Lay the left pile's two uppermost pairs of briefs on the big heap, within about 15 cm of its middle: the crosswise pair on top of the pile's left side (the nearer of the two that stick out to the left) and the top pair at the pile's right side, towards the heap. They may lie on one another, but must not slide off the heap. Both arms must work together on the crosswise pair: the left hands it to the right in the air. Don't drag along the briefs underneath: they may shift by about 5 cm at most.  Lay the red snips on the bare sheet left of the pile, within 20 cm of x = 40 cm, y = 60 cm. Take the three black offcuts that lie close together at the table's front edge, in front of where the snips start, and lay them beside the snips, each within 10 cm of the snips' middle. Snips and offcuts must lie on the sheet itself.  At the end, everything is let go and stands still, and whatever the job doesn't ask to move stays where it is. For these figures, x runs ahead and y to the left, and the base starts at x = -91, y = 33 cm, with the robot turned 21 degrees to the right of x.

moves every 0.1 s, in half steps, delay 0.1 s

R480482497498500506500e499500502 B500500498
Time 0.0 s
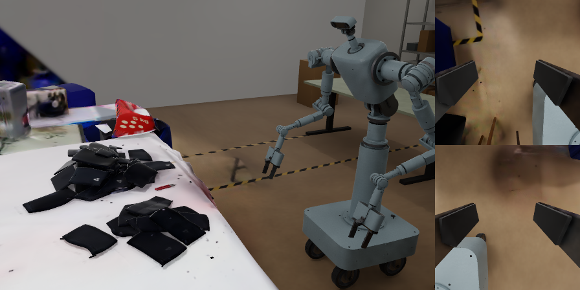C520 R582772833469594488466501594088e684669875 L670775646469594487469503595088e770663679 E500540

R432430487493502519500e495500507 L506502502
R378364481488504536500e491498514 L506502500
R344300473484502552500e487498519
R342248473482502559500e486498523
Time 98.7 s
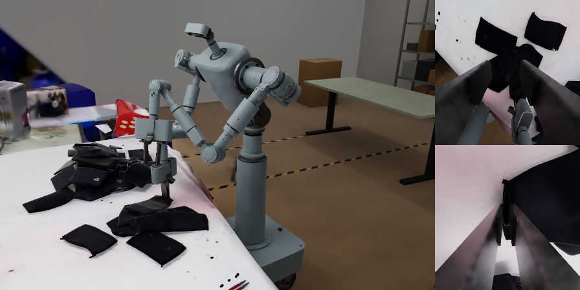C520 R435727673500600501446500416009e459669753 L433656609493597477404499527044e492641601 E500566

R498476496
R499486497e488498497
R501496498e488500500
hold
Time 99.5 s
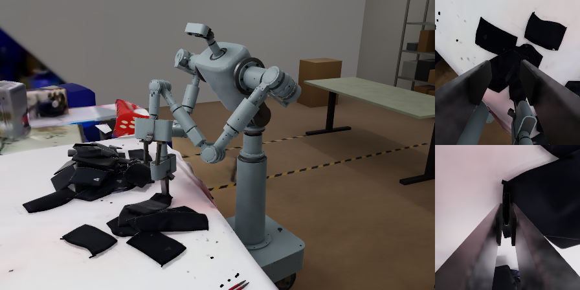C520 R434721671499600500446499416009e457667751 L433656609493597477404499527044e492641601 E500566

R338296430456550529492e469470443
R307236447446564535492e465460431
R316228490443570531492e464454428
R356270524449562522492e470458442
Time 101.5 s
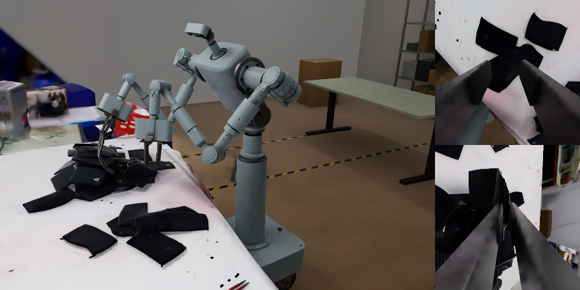C520 R351652713455577455427439468009e429664764 L433656609493597477404499527044e493642601 E500566

R433436671506490532492e456498612
R453436643507492530492e467494597
R472446605507494523492e477492575
R485466561505496515492e487494544
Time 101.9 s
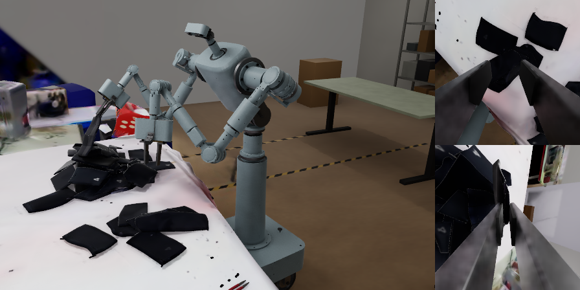C520 R340640742443569455443427462009e422664783 L433656609493597477404499527044e493642601 E500566

R492486524501500506492e497498517
R499498506
hold
hold
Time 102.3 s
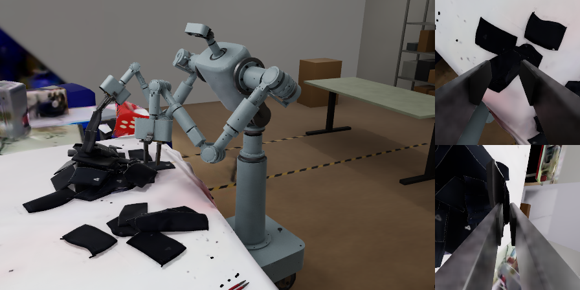C520 R338637748440567455446425461009e420664788 L433656609493597477404499527044e492642601 E500566

hold
R485512493e504502493
R451548477498502496492e517508473
R420596455498506492492e531512451
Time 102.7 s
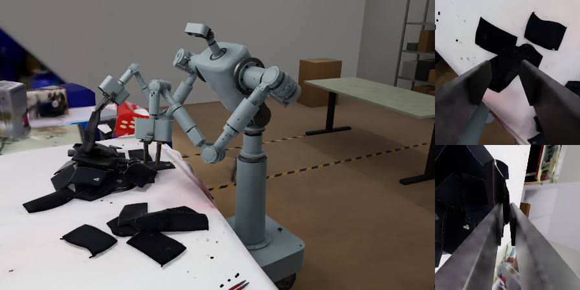C520 R335639748440566456446425461009e421664787 L432656609493597477404499527044e492642601 E500566

R414636437503506488492e539514437
R432656427509502489492e540510435
R458644432511498490492e538508446
R485596453509496494492e524504465
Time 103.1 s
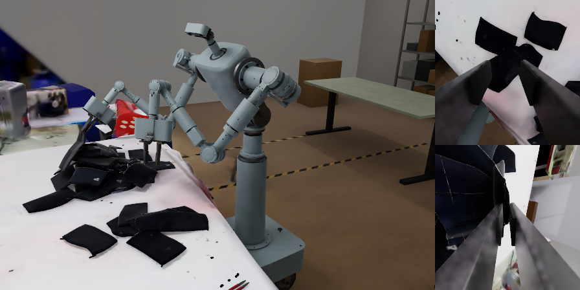C520 R318667735443572461440431460009e428666776 L432656609493597477404499527044e492642601 E500566

R498536480e511502486
R500508496
hold
hold
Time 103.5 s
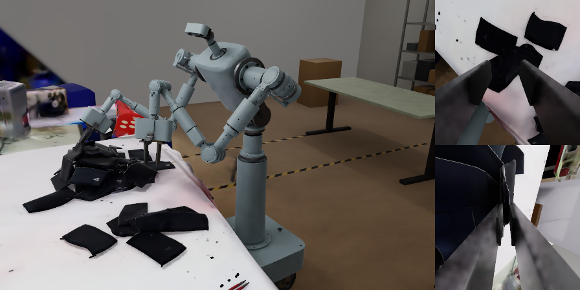C520 R317676730445574462440433457009e431667772 L433656609493597477404499527044e493642601 E500566

hold
hold
hold
R496506495
R491512492
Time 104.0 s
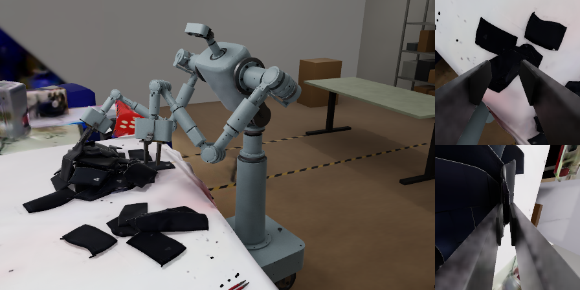C520 R316677730445574462440433457009e431667772 L433656609493597477404499527044e493642601 E500566

R489514491
R489514491
R496508495500500500540
R501502498500500500540e499502509
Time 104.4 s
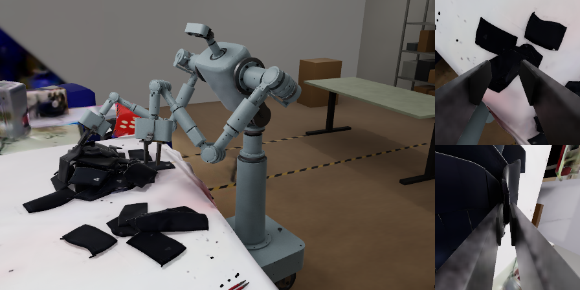C520 R315680729445575462439433457016e431667771 L433656609493597477404499527044e493642601 E500566

R500500500500500500538e498502511
R499500502500500500517
hold
hold
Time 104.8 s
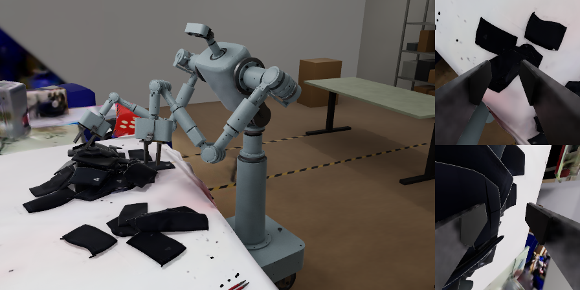C520 R315680727445574462440433457061e431667772 L433656609493597477404499527044e493642601 E500566

hold
hold
R503490502
R505480503
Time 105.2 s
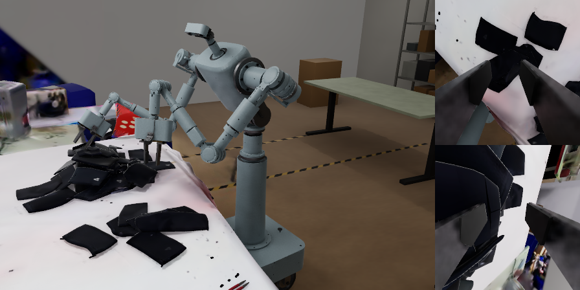C520 R315679727445574462439433457061e431667772 L433656609493597477404499527044e493642601 E500566

R504476505
R506478506
R504478505
R505476503
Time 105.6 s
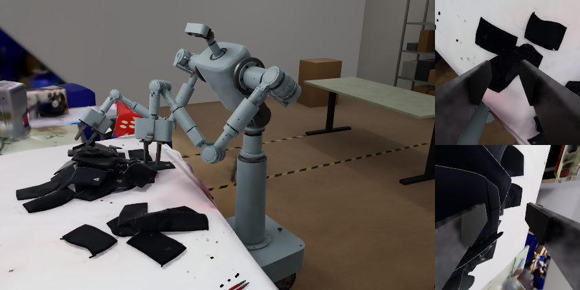C520 R317676728446575462439434456061e430666772 L433656609493597477404499527044e493642601 E500566

R505476503e488498516
R504476505e487498520
R505478508
R506478506
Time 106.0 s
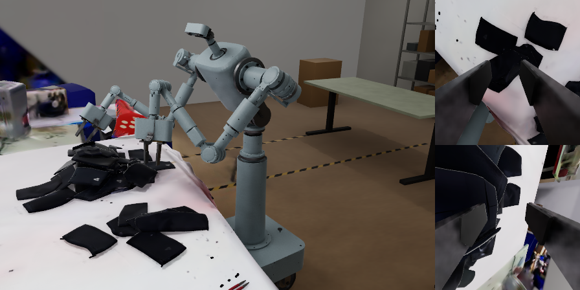C520 R318671730446575462439434457061e427666774 L433656609493597477404499527044e493642601 E500566

R503486502
R500496500
hold
hold
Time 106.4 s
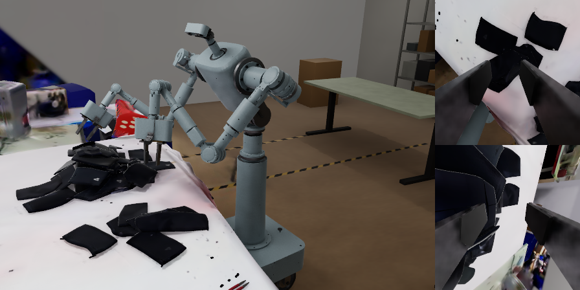C520 R319668730445575462439433457061e426666774 L433656609493597477404499527044e493642601 E500566

B500499505
B500498511
B499497516
B499496519
B499496520
B499496521
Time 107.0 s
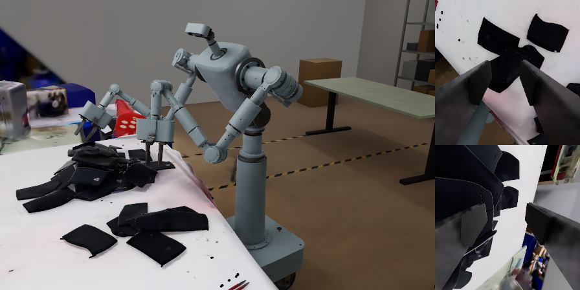C520 R318668725446575460440433455061e425666772 L435656607493597477403499525044e496642600 E500566

B499496521
B499496521
B499496522
B499496522
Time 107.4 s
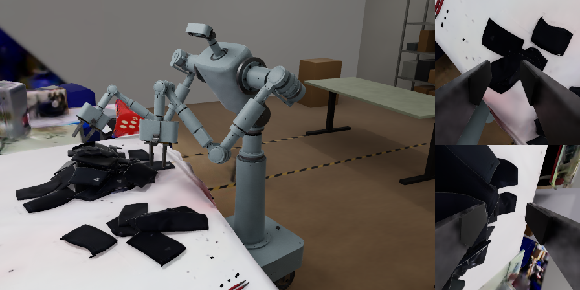C520 R318668717448575458442433453061e423666768 L440656604494597477402499521044e500642599 E500566

B499495522
B499495522
B499495521
B500496521
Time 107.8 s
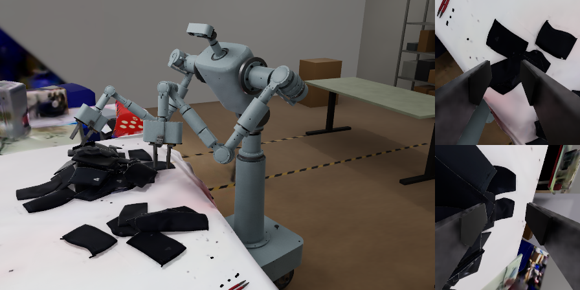C520 R318668709450575456444433451061e421666764 L445656601495597476401499517044e505642599 E500566

B500496521
B500496521
B500495522
B500495522
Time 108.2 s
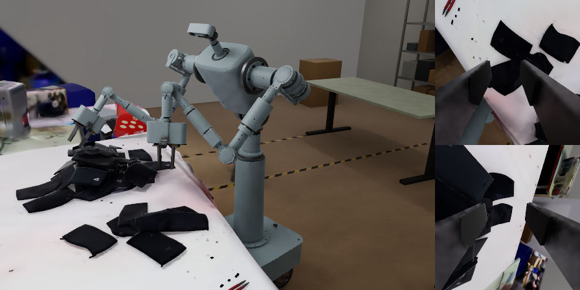C520 R319668701452575454446433449061e419666761 L449656598496597476401499513044e510642599 E500566

B500495522
B500495522
B499495521
B499495521
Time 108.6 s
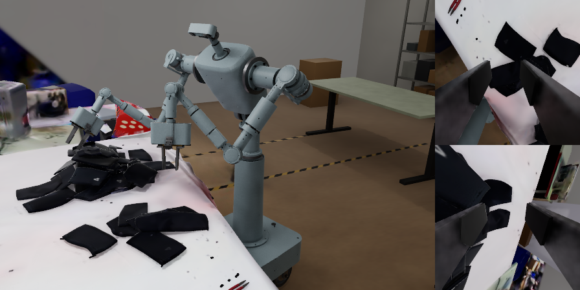C520 R319668693454575452448433446061e417666757 L454656596497597476400499508044e514642599 E500566

B499495521
B500496522
B500496522
B500496522
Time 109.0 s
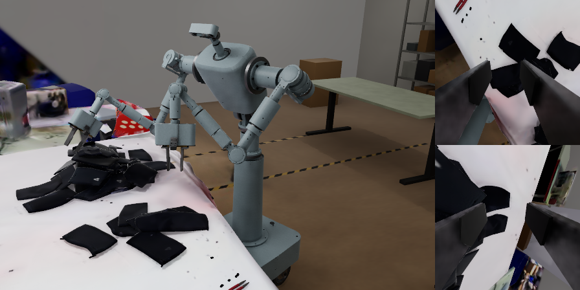C520 R320668684456575450451433444061e415666752 L460656593498597476400499504044e520642599 E500566

B500495521
B500495521
B500495521
B499495521
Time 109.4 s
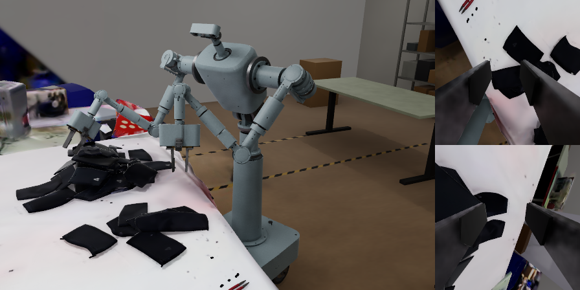C520 R322668677458575449453433442061e414666748 L464656591499597476400499500044e524642599 E500566

B499495522
B499495522
B500495522
B500495522
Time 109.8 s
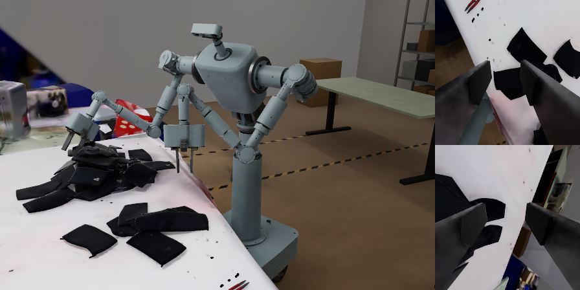C520 R323668670460575447455433440061e413666744 L469656590500597476400499496044e529642600 E500566

B500495521
B500495521
B500496521
B499496521
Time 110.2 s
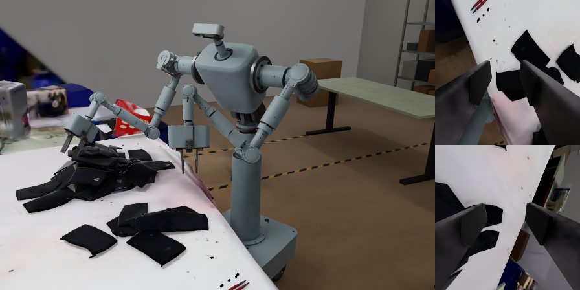C520 R325668661462575445458433438061e411666740 L475656588501597476400499492044e534642600 E500566

B499496522
B499495522
B500495522
B500495522
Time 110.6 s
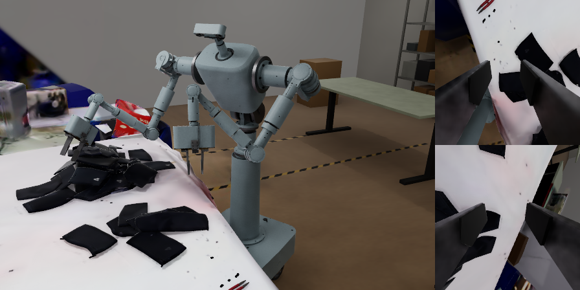C520 R328668654464575444460433437061e410666736 L480656586502597476401499488044e538642601 E500566

B500495521
B499495521
B499495521
B499495521
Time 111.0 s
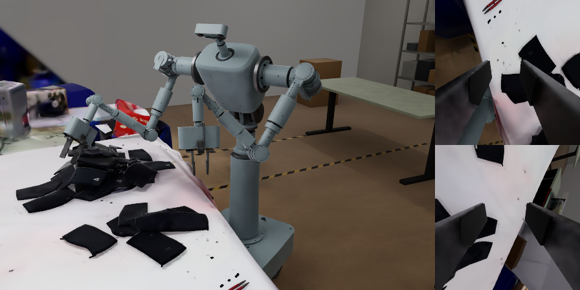C520 R330668647467575442463433435061e410666732 L485656585503597476401499484044e543642602 E500566

B500495522
B500495521
B500495522
B499495522
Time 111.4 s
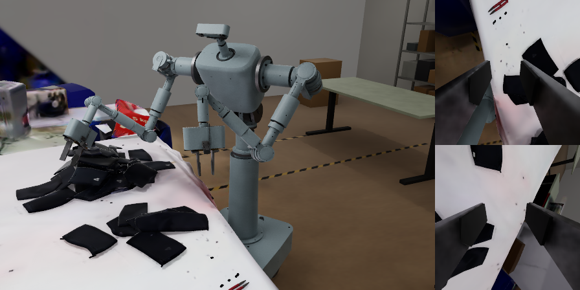C520 R333668638469575441466433434061e409666727 L491656584504597476402499479044e548642604 E500566

B499495521
B499496522
B499496521
B500496521
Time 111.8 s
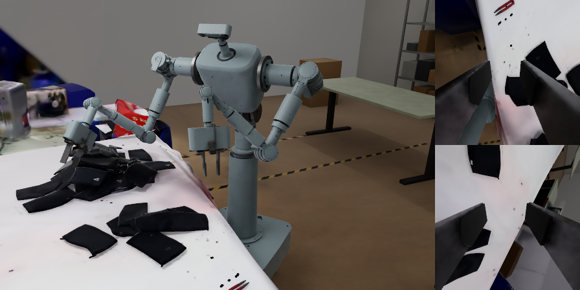C520 R336668632471575440468433433061e408666723 L495656583505597477403499476044e552642605 E500566

B500495522
B500495522
B499495522
B499496516
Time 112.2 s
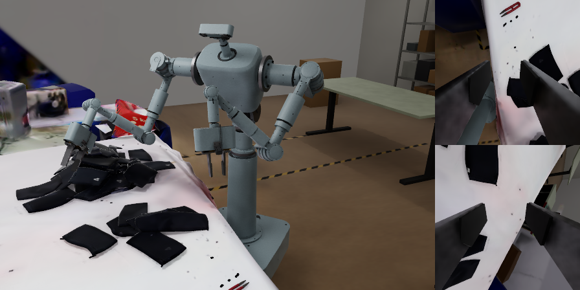C520 R340668624474575439471433431061e408666719 L501656582506597477404499472044e556642607 E500566

B499497510
B500498505
hold
hold
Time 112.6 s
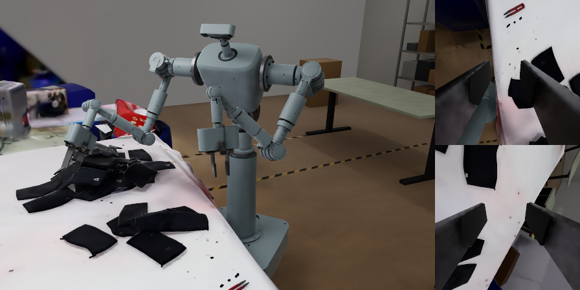C520 R342668621475575438473433431061e408666716 L504656582507597477405499470044e559642608 E500566

hold
R495502503499502498500e497500499
R480512509502508495500e492498502
R460524518502518490500e482496504
R440534528502526486500e474496510
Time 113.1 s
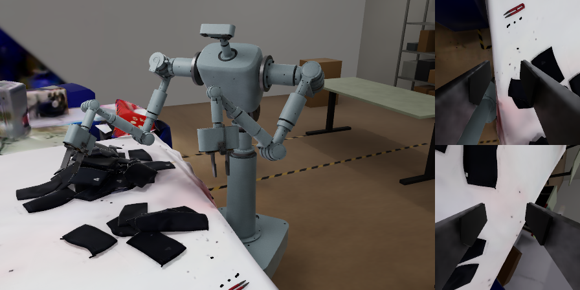C520 R340670621475576439468435432061e407665717 L504656582507597477405499470044e559642608 E500566

R425546539504532480500e466492511
R413554551504538476500e460490514
R403556562503544474500e455488517
R395560573503550474500e452488520
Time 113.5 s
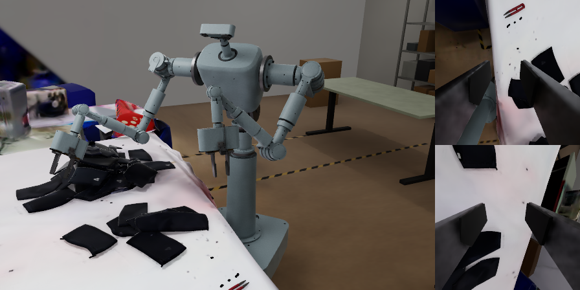C520 R323681631473582449440444443061e399664719 L504656582507597477405499470044e559642608 E500566

R389562584503554474500e448484522
R390562595501558473500e447482524
R393560602501562473500e446480527
R398558609501564473500e445476528
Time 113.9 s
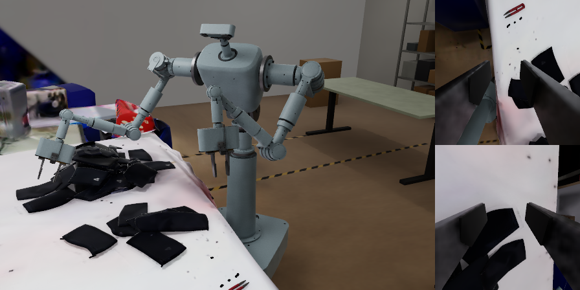C520 R299695650472588463411461475061e388660724 L504656582507597477405499470044e559642608 E500566

R403552613499564474500e445474530
R413548617498564477500e448474531
R423542615497564479500e453472531
R432540611497562479500e452470529
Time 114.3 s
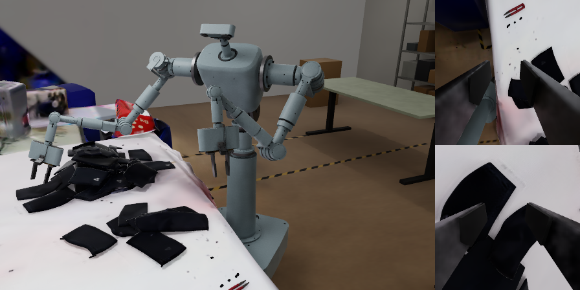C520 R278708677474594477406481529061e375654731 L504656582507597477405499470044e559642608 E500566

R441534606497558479500e453468528
R450528598496554482500e460470527
R461522586496548486500e466474527
R471520575497542488500e472476524
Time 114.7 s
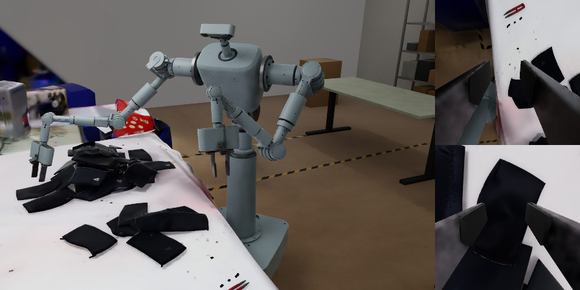C520 R268714696479596484422494562061e367649736 L504656582507597477405499470044e559642608 E500566

R477516564498536490500e475478518
R483510550498530492500e480482514
R490506535499522494500e485486511
R494504520498510496500e490490507
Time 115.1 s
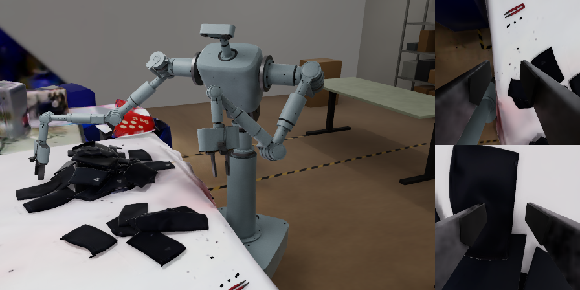C520 R263717708482598487441500581061e363645740 L504656582507597477405499470044e559642608 E500566

R497502508e495496503
hold
hold
hold
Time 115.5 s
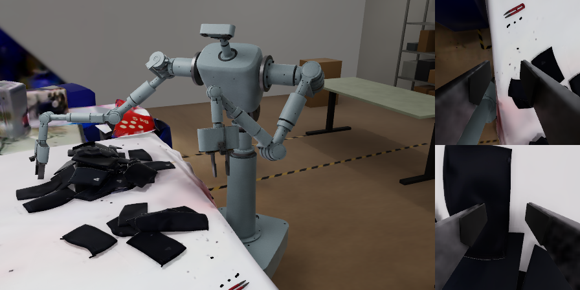C520 R263718710483598487443501582061e362644741 L504656582507597477405499470044e559642608 E500566

hold
R500510500500502500484
R499520498500502500484
R501524497500502500495
R502524499
